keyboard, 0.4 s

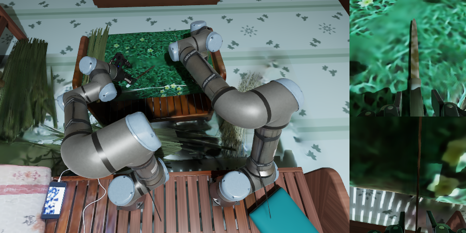R 145 878 652, 14 91 -40, 95 0 33, 31. L -241 861 686, 39 81 43, 73 1 -68, 41. Camera 1075, -1 89 46, 100 1 0

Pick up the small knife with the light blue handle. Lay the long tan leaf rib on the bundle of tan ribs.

R> a1 f3 w1 x1 L> d1 f2 w1
